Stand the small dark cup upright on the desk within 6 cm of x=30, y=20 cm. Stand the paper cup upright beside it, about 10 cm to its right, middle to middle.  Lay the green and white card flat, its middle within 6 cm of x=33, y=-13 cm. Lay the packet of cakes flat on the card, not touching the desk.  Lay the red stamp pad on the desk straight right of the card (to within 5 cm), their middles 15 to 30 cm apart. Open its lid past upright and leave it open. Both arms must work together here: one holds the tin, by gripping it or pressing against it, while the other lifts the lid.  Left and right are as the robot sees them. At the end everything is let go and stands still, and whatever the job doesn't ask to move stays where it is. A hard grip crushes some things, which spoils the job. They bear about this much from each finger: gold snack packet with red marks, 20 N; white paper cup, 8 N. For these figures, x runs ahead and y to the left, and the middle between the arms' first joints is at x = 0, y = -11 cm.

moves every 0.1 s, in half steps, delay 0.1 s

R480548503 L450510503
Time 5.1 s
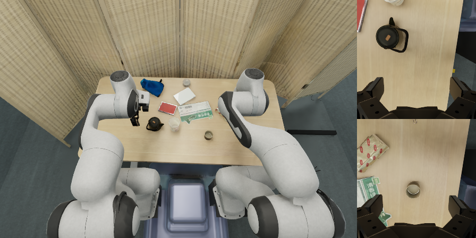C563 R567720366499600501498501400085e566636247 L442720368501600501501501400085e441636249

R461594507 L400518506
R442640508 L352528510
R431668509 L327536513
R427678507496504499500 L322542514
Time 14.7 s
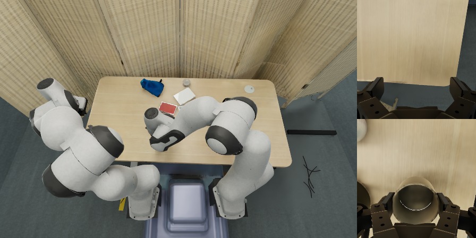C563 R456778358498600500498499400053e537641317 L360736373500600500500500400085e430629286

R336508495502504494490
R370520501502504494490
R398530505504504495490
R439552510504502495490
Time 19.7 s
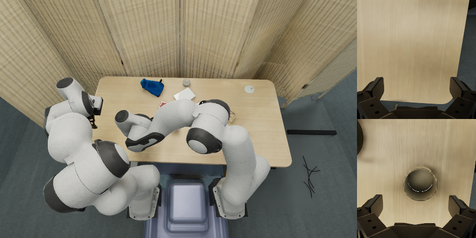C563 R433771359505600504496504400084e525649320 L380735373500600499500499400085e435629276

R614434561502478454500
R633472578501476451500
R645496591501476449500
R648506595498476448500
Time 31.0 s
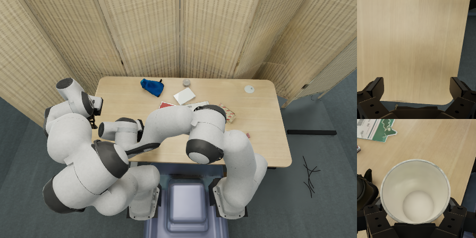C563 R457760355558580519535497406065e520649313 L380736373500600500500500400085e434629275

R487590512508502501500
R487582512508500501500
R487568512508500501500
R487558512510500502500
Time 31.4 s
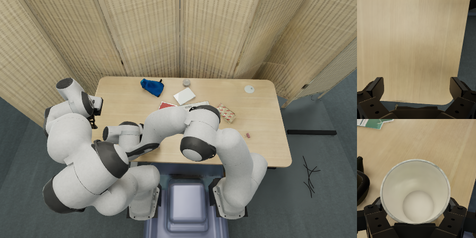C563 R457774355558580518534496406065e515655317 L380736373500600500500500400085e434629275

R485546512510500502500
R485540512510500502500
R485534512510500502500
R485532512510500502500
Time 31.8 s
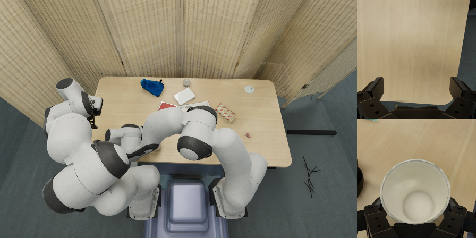C563 R457780355558580518534497406065e514657318 L380736373500600500500500400085e434629275

R485526512510500502500
R485518512508498501500
R484512513508498501500
R484510513508498501500
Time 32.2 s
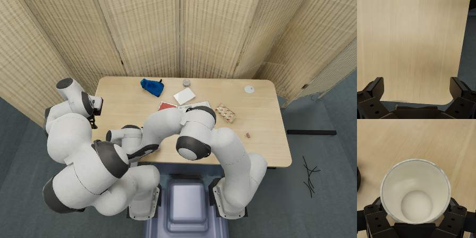C563 R457782355558579518534497406065e513659318 L380736373500600500500500400085e434629275

R484508513508500501519
R487508512508500501519
R488510510508500501516
R492508505506500500507
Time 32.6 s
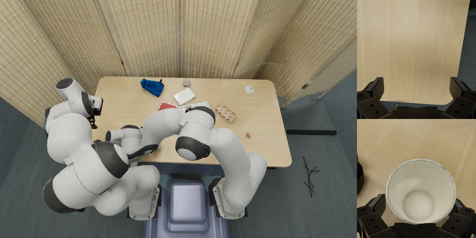C563 R456782356558579521534499406084e512659318 L380736373500600500500500400085e434629275

R495506502
hold
hold
R502496501
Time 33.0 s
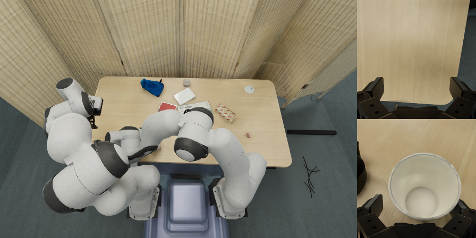C563 R455783357558579522534501406084e511660318 L380736373500600500500500400085e434629275

R502496501
R503496499
R503496499
R503496499
R503496499
R503496499
R503496499
R503496499
R503496499
R503496499
R503496499
R504498499
R504498499
R505498498
R505500498
R505500498
R505500498
R505500498
R503500497
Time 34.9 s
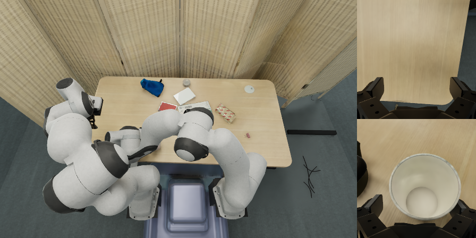C563 R455783357558579522534501406084e511660318 L380736373500600500500500400085e434629275

hold
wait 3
R499496491
R499492485
R494472483
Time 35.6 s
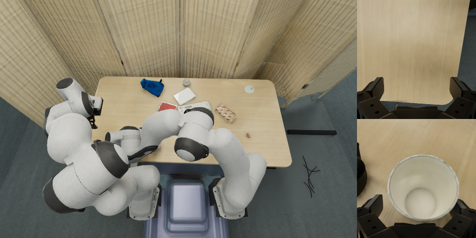C563 R455783356557579522535501406084e511659318 L380736373500600500500500400085e434629275

R490454481
R485426484
R480404486
R493404502493494502500
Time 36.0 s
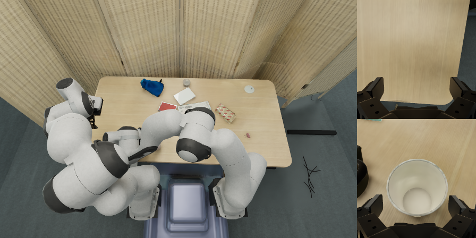C563 R454775354558579523535502406084e514656316 L380736373500600500500500400085e434629275

R508410518486488503500
R553442553474474507500
R596470582462462510500
R624494603457452514500
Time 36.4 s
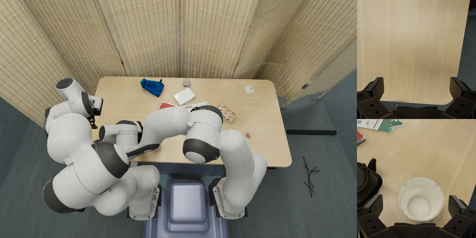C563 R457763360554582522545494411084e522649314 L380736373500600500500500400085e434629275

R639504608455448518500
R639506604458444521500
R634502598459440524500
R629498596463438525500
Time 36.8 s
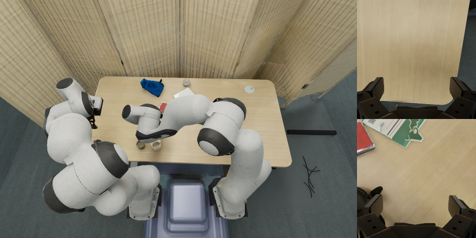C563 R479764379542589515567480429084e536641316 L380736373500600500500500400085e434629275

R624496597465438526500
R621496600470436525500
R620496603471436526500
R617498605475434527500
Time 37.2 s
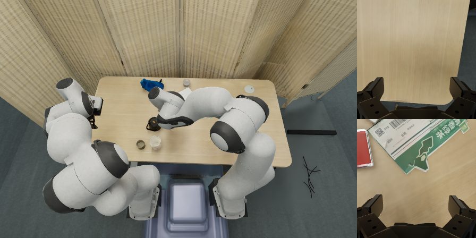C563 R500763395529595509587478457084e548637316 L380736373500600500500500400085e434629275

R616500608477434528500
R613504611481434529500
R610508613483434530500
R580536595485432531500
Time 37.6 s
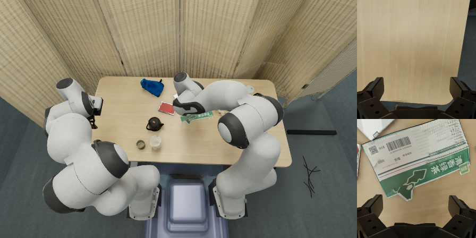C563 R518762408516599504598485485084e555636318 L380736373500600500500500400085e434629275

R551564581486432531500
R515562559491450524500
R489550541496470518500
R473530533500486511500
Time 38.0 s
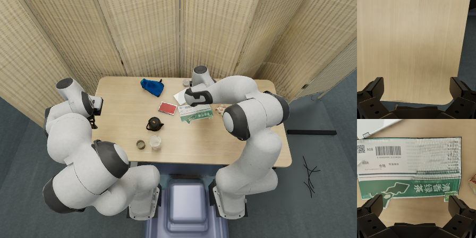C563 R530768416504600499599496514084e560638323 L380736373500600500500500400085e434629275

R471512528501492509500
R475504527504496508500
R481504527502496505500
R489508524
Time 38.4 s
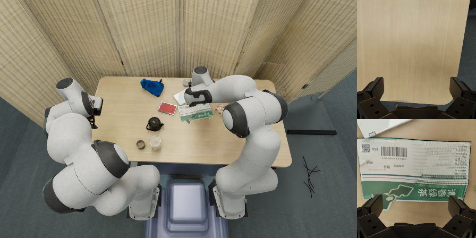C563 R528769417501600499598499519084e561640326 L380736373500600500500500400085e434629275

R492510516
R495510509
R499506504
hold
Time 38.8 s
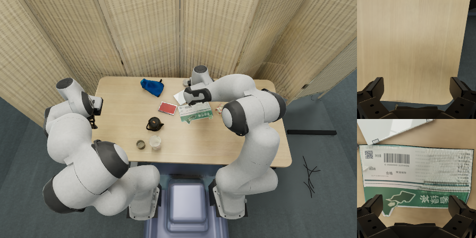C563 R527771419500600499598500520084e561641328 L380736373500600500500500400085e434629275

hold
R501496498
R501496496
R501496496
R503496497
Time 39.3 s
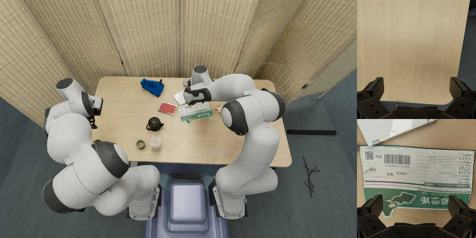C563 R526771420500600499598500520084e561642329 L380736373500600500500500400085e434629275

R503496497
R503496497
R503496497
R501496496
R501496496
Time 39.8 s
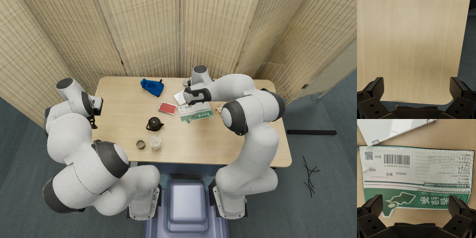C563 R527771420500600500598500520084e560642328 L380736373500600500500500400085e434629275

R501498496
R502500494
R502502494
R502502494
R502502494
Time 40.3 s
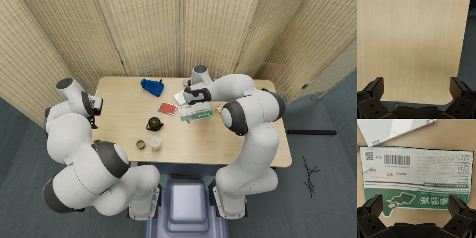C563 R527770420500600500598500520084e560641328 L380736373500600500500500400085e434629275

R501500496
hold
hold
hold
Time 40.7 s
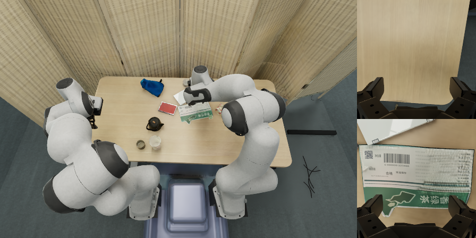C563 R527770419500600500598500520084e560641328 L380736373500600500500500400085e434629275

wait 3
R499530502500502500500
R499560504499504502500
R498568506
R494588511502506501500
R493592514502506501500
R492584516
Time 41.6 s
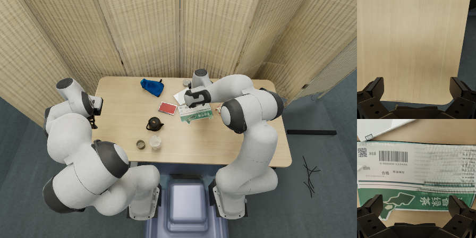C563 R527779418499600499598501518084e560644332 L380736373500600500500500400085e434629275

R493576519
R492566521
R494556523
R493548525
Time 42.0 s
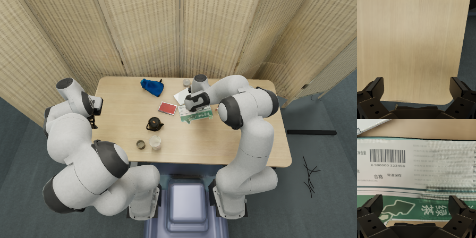C563 R527788417499600498599501517084e560648337 L380736373500600500500500400085e434629275

R493542525
R493532525
R491530524
R491530524
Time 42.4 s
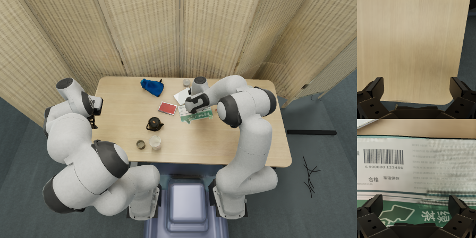C563 R527792417499600498599501517084e559650339 L380736373500600500500500400085e434629275

R491528524
R493530525
R494532523
R494528523
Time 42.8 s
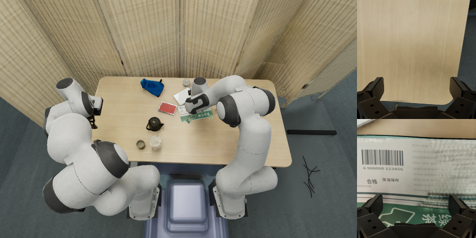C563 R527794417499600498599501517084e559651340 L380736373500600500500500400085e434629275

R494524523
R492520523
R492518523
R492516521
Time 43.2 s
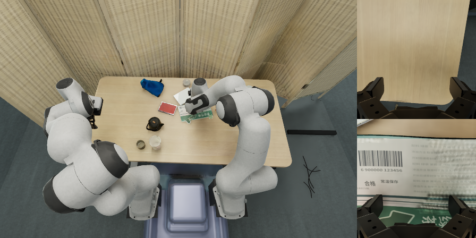C563 R527795418500600499599501517084e559652341 L380736373500600500500500400085e434629275

R495512515
R497508509
R497506503
R498506499
